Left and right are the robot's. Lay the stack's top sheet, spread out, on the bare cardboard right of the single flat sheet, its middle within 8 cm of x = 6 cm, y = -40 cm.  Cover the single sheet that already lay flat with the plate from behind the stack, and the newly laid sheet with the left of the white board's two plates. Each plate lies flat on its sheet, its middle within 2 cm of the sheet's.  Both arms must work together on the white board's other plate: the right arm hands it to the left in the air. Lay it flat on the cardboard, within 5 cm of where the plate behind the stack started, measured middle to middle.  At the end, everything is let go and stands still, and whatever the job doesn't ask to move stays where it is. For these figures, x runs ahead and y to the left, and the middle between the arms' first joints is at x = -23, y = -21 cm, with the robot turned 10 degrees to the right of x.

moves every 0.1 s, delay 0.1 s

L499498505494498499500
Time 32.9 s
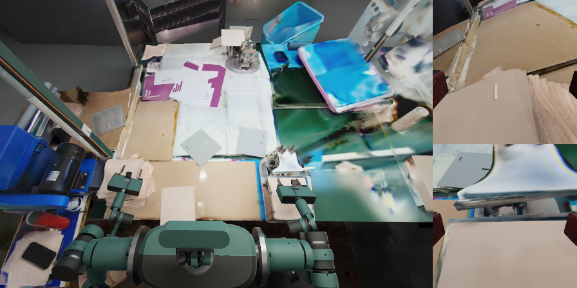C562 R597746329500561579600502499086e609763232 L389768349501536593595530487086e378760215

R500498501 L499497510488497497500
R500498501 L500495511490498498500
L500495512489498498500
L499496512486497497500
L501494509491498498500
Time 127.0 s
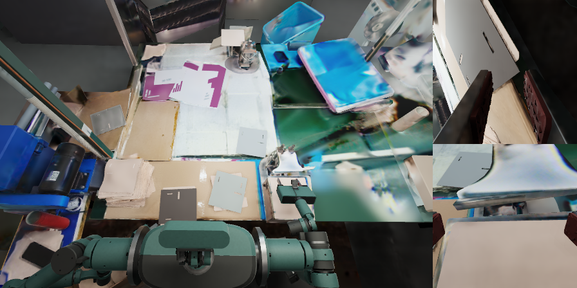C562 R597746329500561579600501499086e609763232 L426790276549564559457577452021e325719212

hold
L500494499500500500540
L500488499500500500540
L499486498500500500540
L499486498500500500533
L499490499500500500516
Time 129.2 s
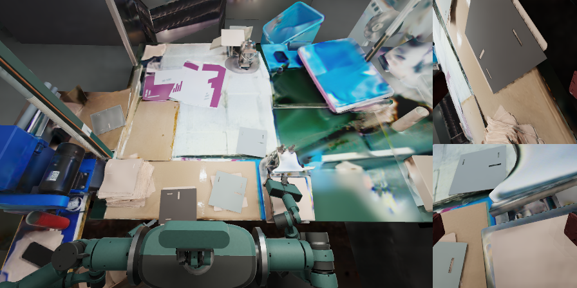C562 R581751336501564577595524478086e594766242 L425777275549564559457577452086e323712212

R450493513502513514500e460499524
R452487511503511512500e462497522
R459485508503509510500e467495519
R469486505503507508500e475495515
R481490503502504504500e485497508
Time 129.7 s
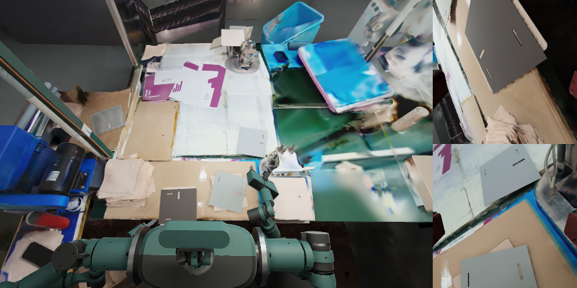C562 R558746341503561579581544462086e577765252 L425777275549564559457577452086e323712212

R493496501e493498503
hold
hold
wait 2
R501500504501502501500e499500500
R502500515502505502500e498499503
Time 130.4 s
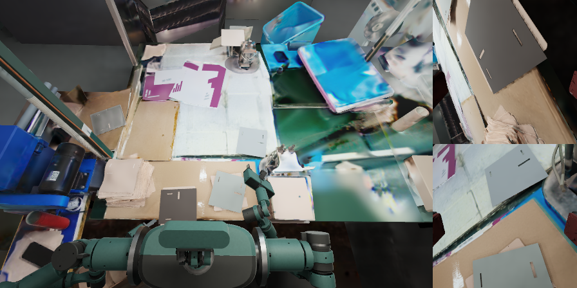C562 R557745342504560580580546461086e573764254 L425777275549564559457577452086e323712212

R505501528504509504500e496499508
R508501540506512506500e495498510
R511505550507514508500e493497513
R513509557508515510500e492497515
R514515559508515511500e491496516
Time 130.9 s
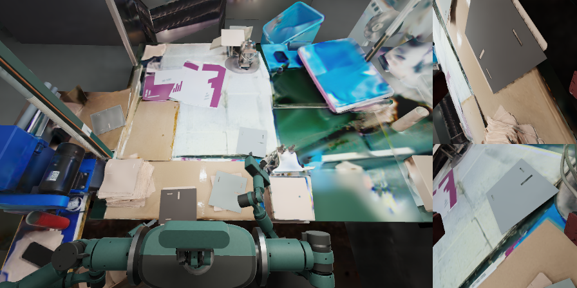C562 R561748364516553583562560450086e570763259 L425777275549564559457577452086e323712212

R513522559507514512500e490495517
R511529558506512513500e489494518
R507534553505510515500e488494517
R502538546504508516500e488494515
R497540539503506516500e489494514
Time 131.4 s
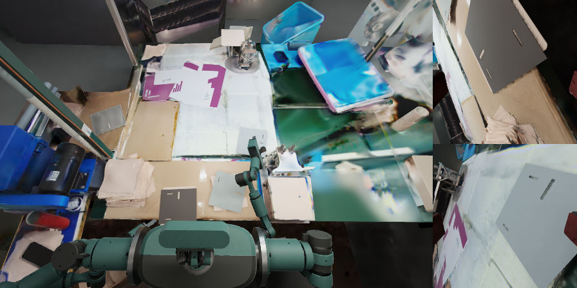C562 R566764393521549584531579446086e565761267 L425777275549564559457577452086e323712212

R492539531502504515500e491494512
R490534523501503513500e492495510
R490526516500501510500e494496508
R493515509500500506500e496497505
R497505503e498499502
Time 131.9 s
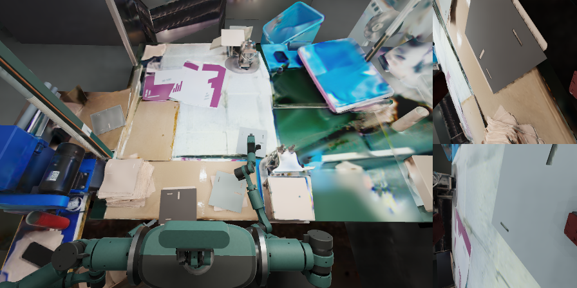C562 R562780404515552584512584447086e562759272 L425777275549564559457577452086e323712212

hold
hold
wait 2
R500502500
R500504500
R500505500
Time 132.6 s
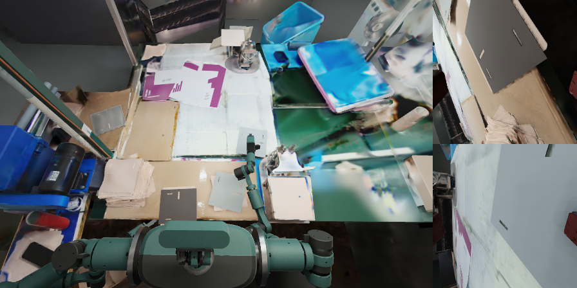C562 R561781404514551585511584447086e561758272 L425777275549564559457577452086e323712212

R500505500
R500504500
R501503500
R501503500
R500503500
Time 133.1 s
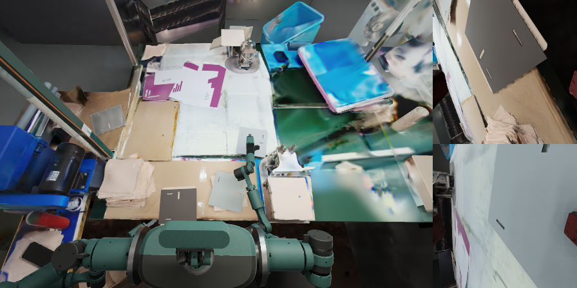C562 R561782404514551585511584447086e562759272 L425777275549564559457577452086e323712212

R500503500
R500503500
R500503500
R501503500
R501503499
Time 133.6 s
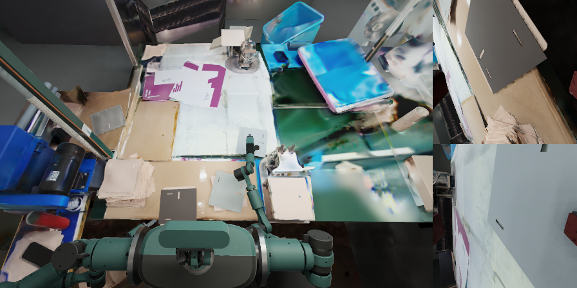C562 R561783404514550585511585448086e562759272 L425777275549564559457577452086e323712212

R500503499
R500504499
R501505499
R501505499
R500505499
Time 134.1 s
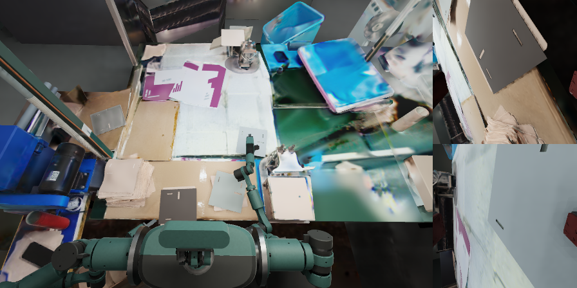C562 R561783405514550586512585449085e562759272 L425777275549564559457577452086e323712212

R500504499
R501504499
R501504499
R501503498
R501503498
R501504498
R501504499
R501504499
R501503498
R501503498
R501504498
R501504498
R501504499
R501504499
R497503498
R493504497
R489504496
